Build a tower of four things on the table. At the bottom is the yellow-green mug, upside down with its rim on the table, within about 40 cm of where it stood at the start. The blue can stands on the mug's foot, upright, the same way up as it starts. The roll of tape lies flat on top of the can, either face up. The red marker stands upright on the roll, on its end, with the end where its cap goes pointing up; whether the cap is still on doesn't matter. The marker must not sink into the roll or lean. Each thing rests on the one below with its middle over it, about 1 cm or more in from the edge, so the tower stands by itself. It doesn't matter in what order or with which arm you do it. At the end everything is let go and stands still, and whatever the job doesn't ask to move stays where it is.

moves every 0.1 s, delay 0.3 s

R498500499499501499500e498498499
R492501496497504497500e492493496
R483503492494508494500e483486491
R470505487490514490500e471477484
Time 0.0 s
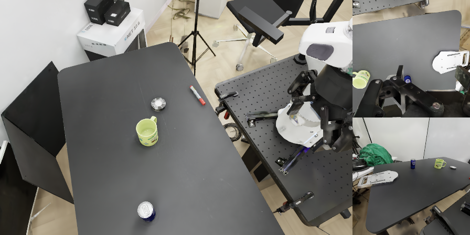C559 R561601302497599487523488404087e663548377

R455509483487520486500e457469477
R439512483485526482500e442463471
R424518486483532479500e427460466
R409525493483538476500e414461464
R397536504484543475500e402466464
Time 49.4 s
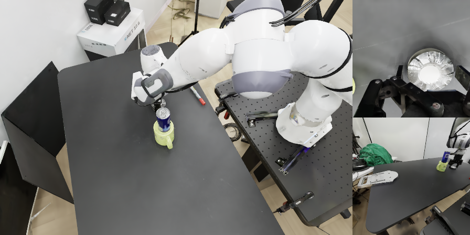C559 R475724405500600500496500600087e541583346

R500500500500500500460
R500500500500500500460
R500500500500500500460
R500500500500500500460
R500500500500500500460
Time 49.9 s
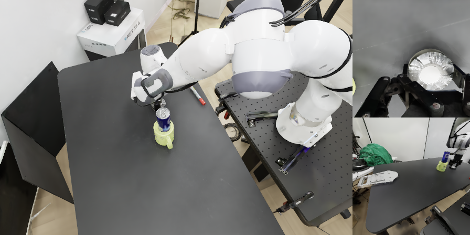C559 R475724405500600500496500600072e541583346

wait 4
R500493500
R500485500
R501471498
R502457496500499500490
R504445492500497499490
R510439486499496498490
R515438481498495497490
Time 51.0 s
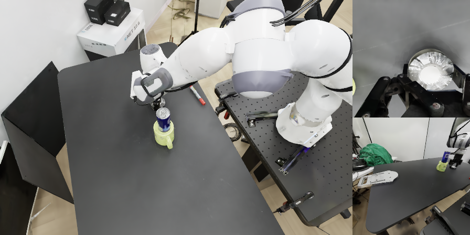C559 R473722406499600501496499600072e542581345

R519439479498495497490
R521440478498495496490
R522441478498495496490
R522442478498495496490
R522443478498496496490
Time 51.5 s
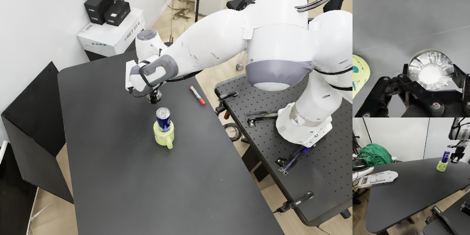C559 R471704404497600502490498599072e548571342

R522444478498496496490
R522444477499496496490
R523446475499496497490
R523447472498496497490
R525452466498496497490
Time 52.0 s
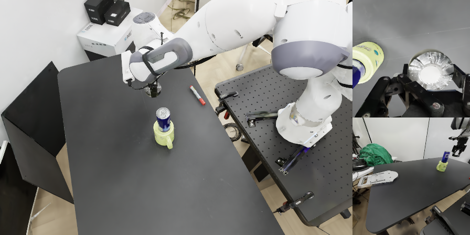C559 R472685399497600502481498598072e557559340

R526455462498497497490
R527464456498497497490
R529472451498497497490
R530483448497496496490
R530491447498496496490
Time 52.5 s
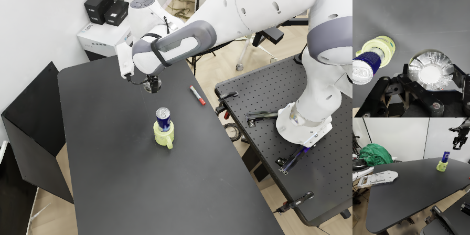C559 R473669390497600503474497597072e568549338

R529498451498497497490
R526501457499498497490
R523501466
R519503476
R517504483
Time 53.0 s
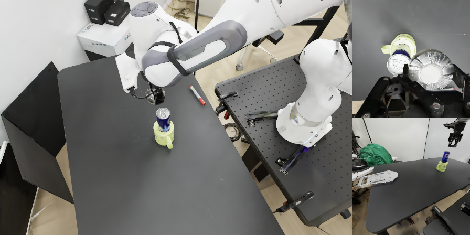C559 R478664372499600501468499595072e578543337

R515505487
R514505489
R511502491
R510503492
R509504494
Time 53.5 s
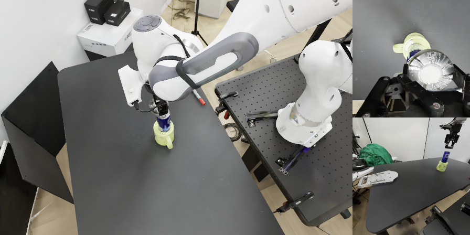C559 R481667364500600501466499594072e580543335

R508507495
R508508495
R507507496
R506505498
R505503499
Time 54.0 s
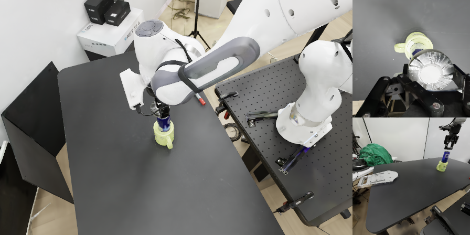C559 R482669362500600501466499594072e580543335

R504502500
R504502500
R504502499
R503501499
R502500498
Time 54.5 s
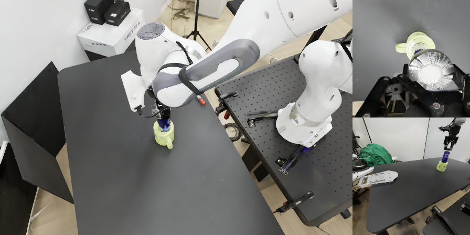C559 R483670362500600501466499594072e580543334

R501499498
R500498499
R500498499
R500498499
R500498499
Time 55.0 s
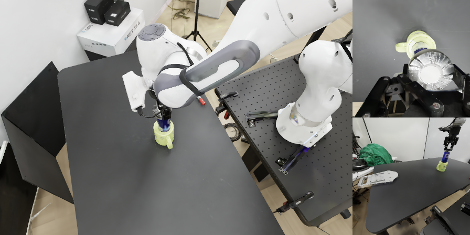C559 R483671362500600501468499595072e580543334

R500498499
hold
hold
hold
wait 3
R501502500
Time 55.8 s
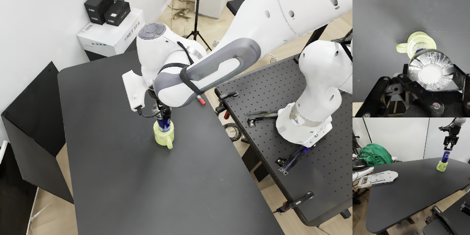C559 R483671362500600500468500595072e580543335

R501503500
R501505500
R500506500
R499507500
R498507501
R497507501
R497506501
R497506502
R497505502
